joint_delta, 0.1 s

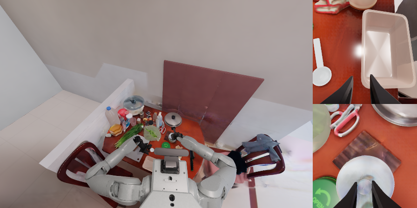R joints -45 -45 70 104 -91 -39 -43, 597 -92 128, 53 22 -82, 38 -93 -1, 20. L joints 16 57 -39 -110 6 18 80, 379 177 135, -31 -55 -77, -94 29 17, 24. Camera -97 57 1383, 69 4 -72, 6 -100 -1

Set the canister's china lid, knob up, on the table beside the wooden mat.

R486494507510487505498480 L500501498498499503498501
